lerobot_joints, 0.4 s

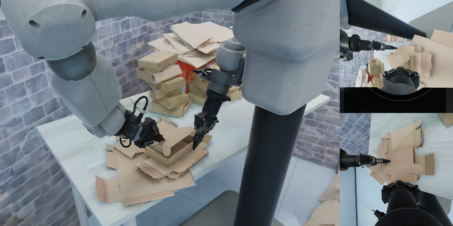R joints -20 69 -67 118 124 7 67, 161 154 69, 4 44 -90, 10 -90 -43, 0. L joints 1 -6 87 -105 68 -24 -22, 248 210 79, 10 -76 -64, -7 63 -77, 0. Camera -327 675 606, 66 -56 -50, -65 -76 0
{"right_j1.pos": -20.0, "right_j2.pos": 69.1, "right_j3.pos": -66.8, "right_j4.pos": 118.1, "right_j5.pos": 123.9, "right_j6.pos": 7.2, "right_j7.pos": 67.0, "right_grip.pos": 0, "left_j1.pos": 0.9, "left_j2.pos": -6.4, "left_j3.pos": 86.6, "left_j4.pos": -105.4, "left_j5.pos": 68.5, "left_j6.pos": -23.6, "left_j7.pos": -22.1, "left_grip.pos": 0}

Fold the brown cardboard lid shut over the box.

{"right_j1.pos": -19.1, "right_j2.pos": 69.3, "right_j3.pos": -67.3, "right_j4.pos": 118.4, "right_j5.pos": 124.3, "right_j6.pos": 7.9, "right_j7.pos": 66.6, "right_grip.pos": 0, "left_j1.pos": 2.6, "left_j2.pos": -8.0, "left_j3.pos": 87.8, "left_j4.pos": -105.1, "left_j5.pos": 68.8, "left_j6.pos": -20.9, "left_j7.pos": -22.1, "left_grip.pos": 0}
